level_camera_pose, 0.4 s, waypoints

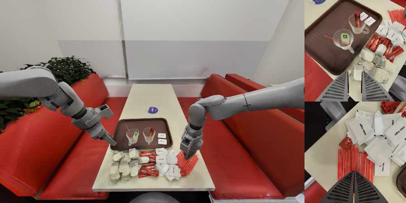R 203 599 396, 0 100 0, -75 0 66, 0. L -209 481 410, 28 93 24, 64 0 -76, 33. Base. Camera 637, 0 50 87, 100 -1 0
R551650349500600500425500566000 L448620352528593524564500424033 B500500500

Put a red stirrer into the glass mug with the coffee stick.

R551652349500600500425500567000
